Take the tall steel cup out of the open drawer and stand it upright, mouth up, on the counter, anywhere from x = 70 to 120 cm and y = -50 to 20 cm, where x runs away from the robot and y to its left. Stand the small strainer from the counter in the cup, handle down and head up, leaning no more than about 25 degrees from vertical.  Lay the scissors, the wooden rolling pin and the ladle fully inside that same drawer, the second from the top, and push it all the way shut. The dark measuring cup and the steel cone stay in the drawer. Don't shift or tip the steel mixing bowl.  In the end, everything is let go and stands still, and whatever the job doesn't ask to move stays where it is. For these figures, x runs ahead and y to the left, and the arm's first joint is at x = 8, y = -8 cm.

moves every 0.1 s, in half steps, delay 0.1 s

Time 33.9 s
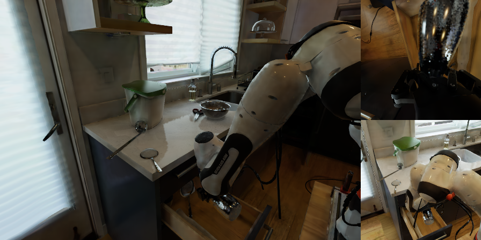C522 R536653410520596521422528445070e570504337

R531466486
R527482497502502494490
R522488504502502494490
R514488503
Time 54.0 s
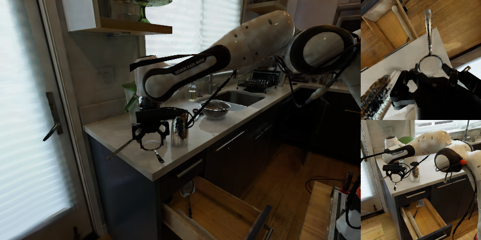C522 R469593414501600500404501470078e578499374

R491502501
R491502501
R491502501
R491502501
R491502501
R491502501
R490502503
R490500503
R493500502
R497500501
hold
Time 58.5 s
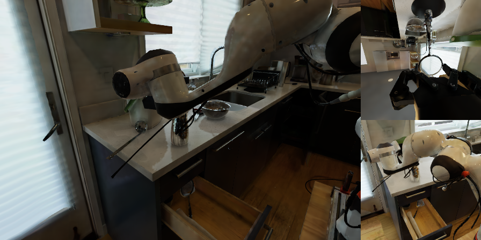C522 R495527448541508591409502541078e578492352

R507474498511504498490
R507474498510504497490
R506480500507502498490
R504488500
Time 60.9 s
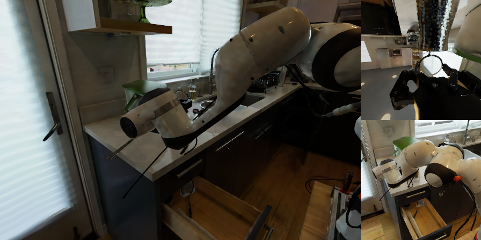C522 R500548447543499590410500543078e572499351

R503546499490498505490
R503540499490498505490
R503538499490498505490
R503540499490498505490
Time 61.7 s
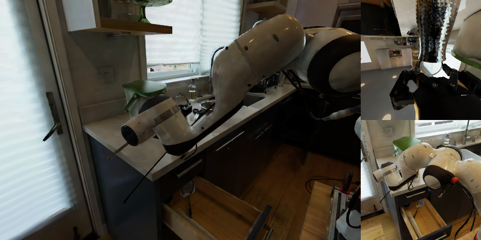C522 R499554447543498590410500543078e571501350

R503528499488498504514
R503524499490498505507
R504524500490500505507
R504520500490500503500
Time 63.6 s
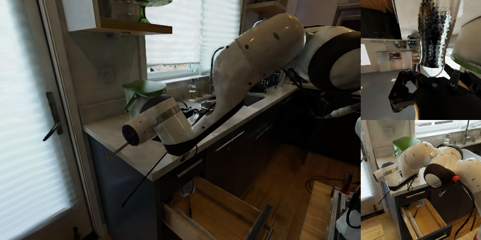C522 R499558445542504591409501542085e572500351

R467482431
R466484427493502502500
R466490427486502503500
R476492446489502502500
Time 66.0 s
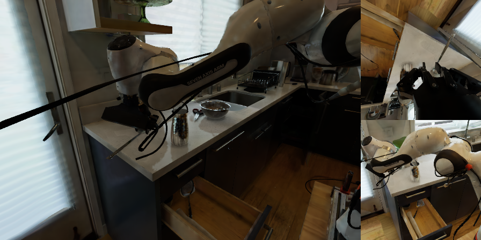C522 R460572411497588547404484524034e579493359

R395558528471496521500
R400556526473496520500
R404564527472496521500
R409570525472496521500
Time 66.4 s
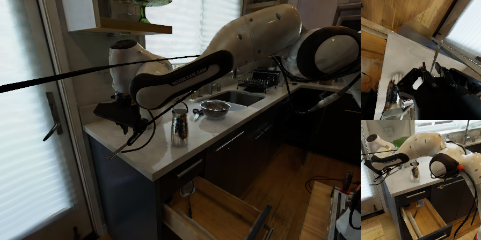C522 R448577413486593534406476526034e573501365

R419574522473496520500
R439558519480498512500
R450556517483498511500
R457552511486498509500
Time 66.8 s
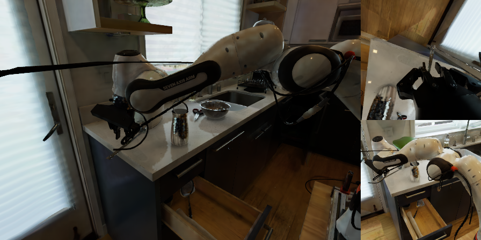C522 R439585415477595523408471528034e569510370

R462550509486498509500
R469550509488498508500
R472546511489498506500
R475542510492498505500
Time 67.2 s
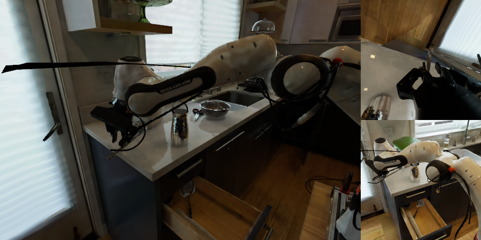C522 R435589416472594517410468529034e568515372

R477540510492498505500
R479538509492498505500
R479540509492498505500
R483536511492498503500
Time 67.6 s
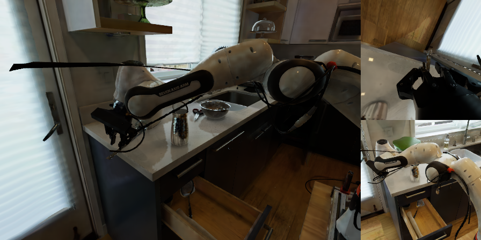C522 R432592416469594514411466530034e567517374

R486532509495498502500
R488528508
R491524507
R492524505
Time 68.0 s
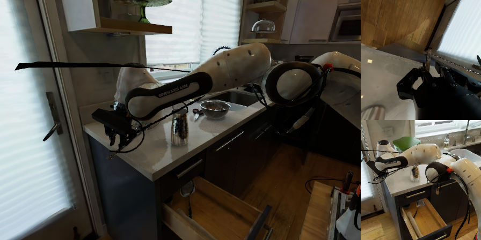C522 R431593417468594512411465530034e567519375

R493524506
R493520506
R495512507
R496504505
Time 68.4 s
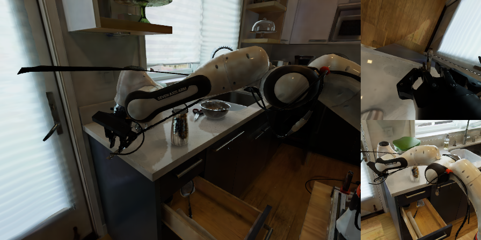C522 R431596417468594511411466530034e566521375

R497496501
R501494498
R503494497
R508498497
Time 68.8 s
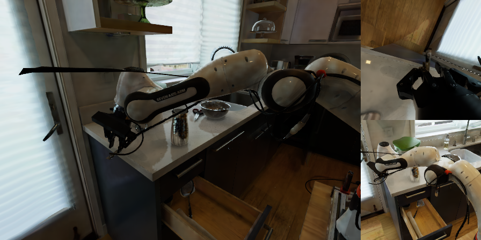C522 R430596418466594511411465530034e566523375

R508500497
R507502498
R505500498
R505500498
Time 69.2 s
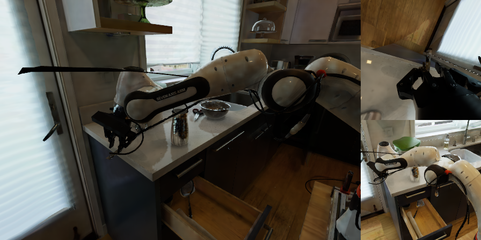C522 R430596417467594511411465530034e566523375

R503498499
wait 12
R493528502
R481554504
R478558507
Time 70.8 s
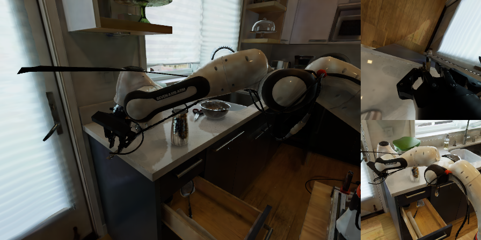C522 R430597417468594511411466530034e565524375

R473556509
R472542511
R472530511
R477520510
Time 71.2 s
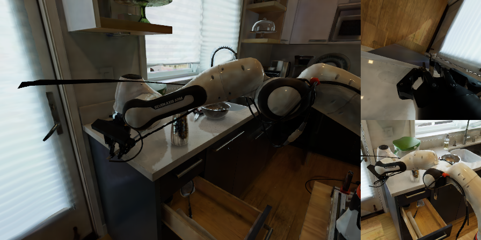C522 R430604417469595510410468530034e564529375

R479512511
R483508511500500504466
R485506511501500503466
R486506509501500503468
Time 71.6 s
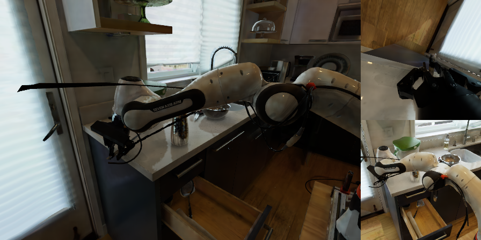C522 R429605417469595510410467530028e563532375

R486506509503500503478
R486506509502502505480
R488506508501502503480
R491506507501502503480
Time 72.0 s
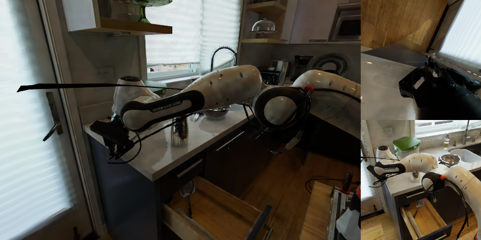C522 R428605417469594510410467530021e562534375

R493506508e497514501
R495506507
R498504506
R499504504
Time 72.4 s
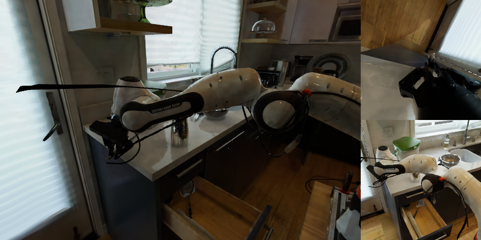C522 R427605418468594511411466530021e562537374

R504494500
R506484496
R514468486
R521450478
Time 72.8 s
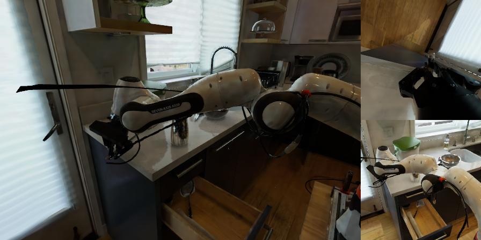C522 R427605418468594511411466530021e562536374

R533428465
R541406454
R553392446
R564388439
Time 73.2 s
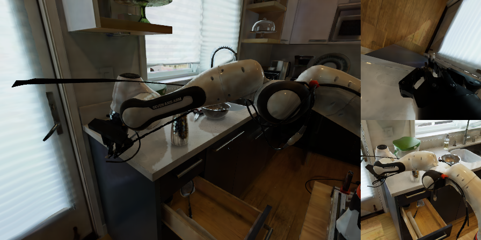C522 R428600414468594511411466529021e564528374

R559412452
R550438466
R538462478
R528476487
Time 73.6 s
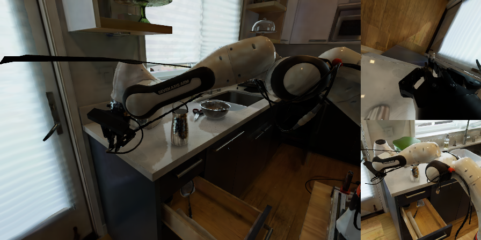C522 R432591409469595511410467530021e568515372

R521478491
R517474494
R518476492
R520486488
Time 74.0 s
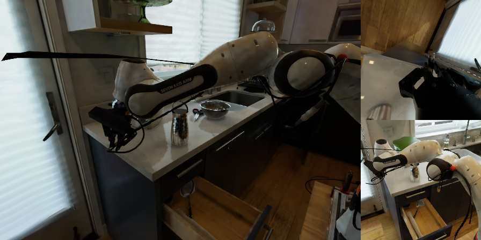C522 R433589409467594511411465531021e569512372

R521502485
R517516485
R511522489
R503518497
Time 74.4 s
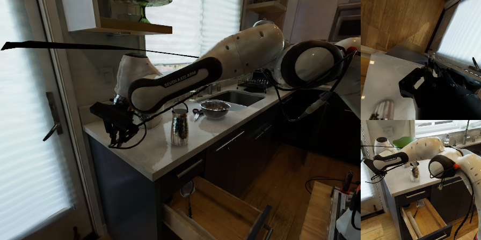C522 R435586407467594511411466531021e571507371

R499510504
R496502505
R493498506
R492498503
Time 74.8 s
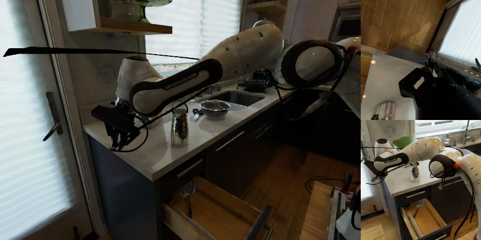C522 R436588407468594511411467531021e571507371

R493498502
R493498502
R493498502
R493500502
R493500502
R496502500
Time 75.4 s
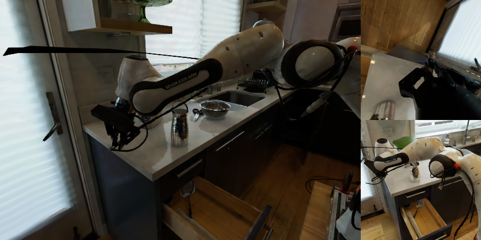C522 R436587407468594511411466530021e571507371

R496504500
R496506499
R498504499
hold
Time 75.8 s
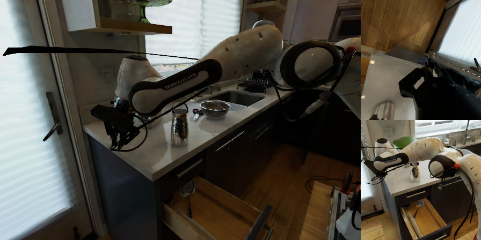C522 R435588407468594511411466531021e571508371

hold
hold
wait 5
R525494480500492494490
R546488460498484489490
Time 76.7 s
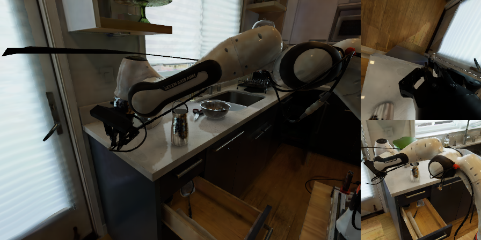C522 R435588407468594511411466530021e571508371

R566480440497478486490
R565478448499480487490
R579476445497478486490
R593476444498476484490
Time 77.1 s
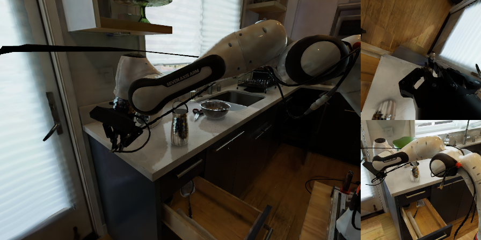C522 R439586401472596508408471524021e573504370

R602478437496472481490
R589482449495478485490
R594484446495476485490
R599486444493476484490
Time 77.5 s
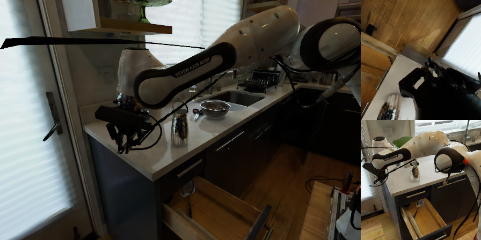C522 R447583393478597506404478515021e578497368

R608488437494472483490
R591488447494478487490
R595488449496480488490
R600490447495480490490
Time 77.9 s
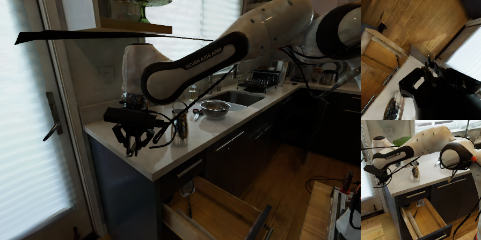C522 R456582387484599503401484506021e582491367

R610490442496480488490
R595492453497484492490
R600492453497484490490
R606494453497482490490
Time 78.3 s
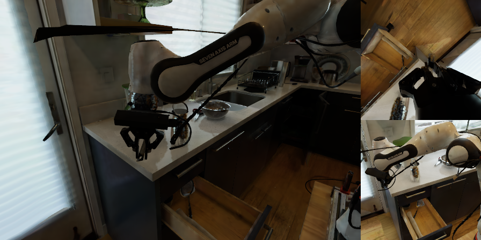C522 R466581380489599502401489498021e588485364

R615496448497480490490
R598496458497484492490
R601496460497484492490
R608498460497484492490
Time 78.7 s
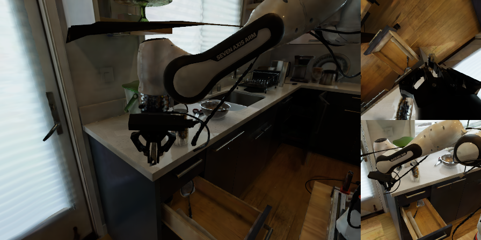C522 R477581374494600502401495489021e595479361

R616500455497482490490
R600500464498486493490
R604500465498484493490
R609502467498484493490
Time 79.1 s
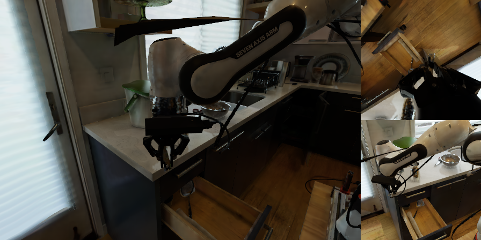C522 R488581368499600502402499483021e602475357

R618506466497482490490
R600506474498486493490
R604508480498486493490
R610512482498484493490
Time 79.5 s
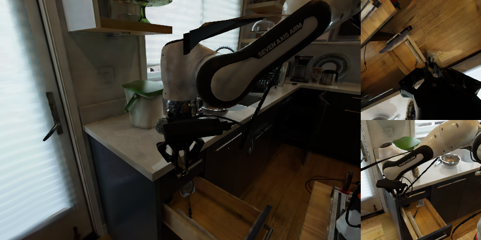C522 R499582364503600503403503476021e609472353

R620516484497482492490
R599512487498486495490
R602514492496488499490
R604518497495490502490
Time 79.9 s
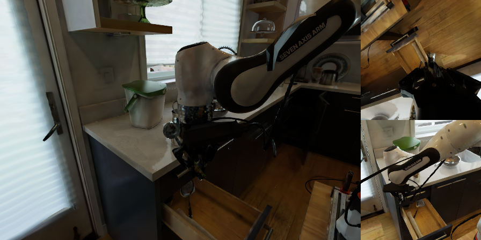C522 R511584362507600503405508469021e615469350

R613526503494490504490
R592522506497494507490
R591526514496494509490
R593528519496494511490
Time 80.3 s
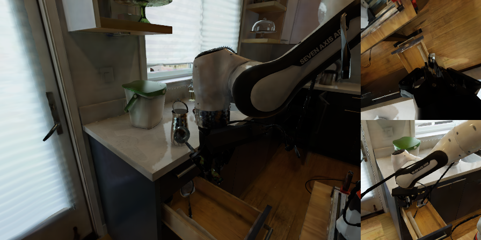C522 R523587362509600501407509465021e623467346

R601534526496492511490
R584528522496494509490
R583532524498494510490
R585536524498494510490
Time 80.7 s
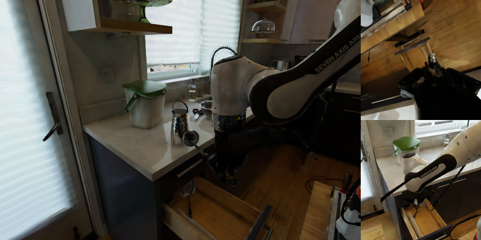C522 R534591365509600500408508462021e630466343

R592544527496494511490
R577536521496494509490
R572544524496494511490
R566554523496494511490
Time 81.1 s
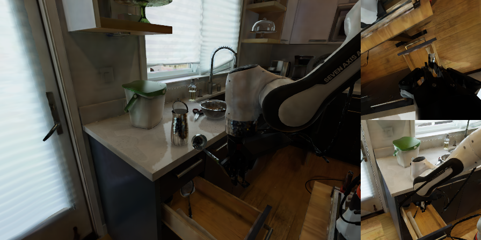C522 R544597368508600499409507459021e635466342

R567568526496492511490
R556556522496494509490
R543566521496494509490
R531578520496494509490
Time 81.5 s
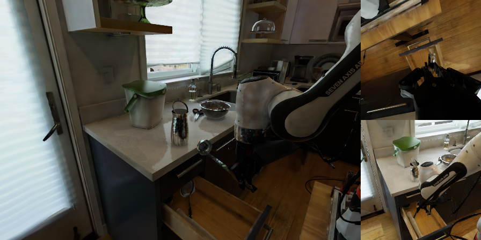C522 R552604371506600498411504455021e636466342

R525596523497494507490
R522582519496496505490
R519588518496496505490
R515592517498496506490
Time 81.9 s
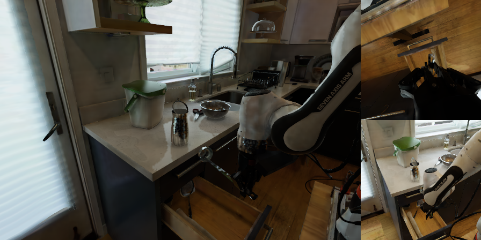C522 R554615373504600497412502453021e629466347

R514602518
R518584515
R516588513
R510592513
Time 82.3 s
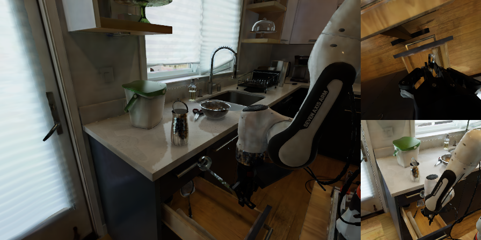C522 R555625374503600496412501452021e618468353

R506598511
R503582510
R496586511
R488588515
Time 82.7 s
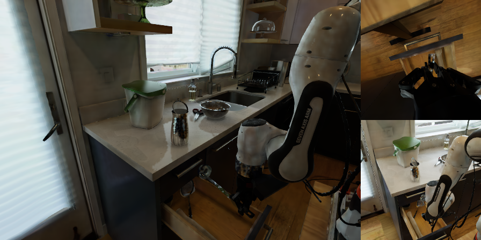C522 R556639376503600496413501451021e604475362

R482596519
R488578515
R487582516
R484586519
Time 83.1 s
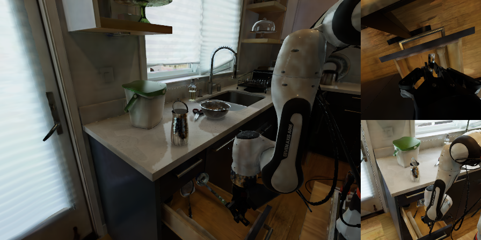C522 R554650377503600495413501451021e592483368

R482592523
R486574518
R492574514
R498568510
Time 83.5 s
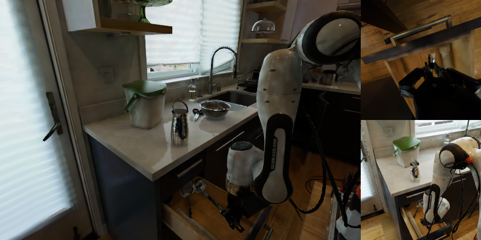C522 R551662379503600495413501451021e583493372

R502562507
R502556505
R502546505
R502538507
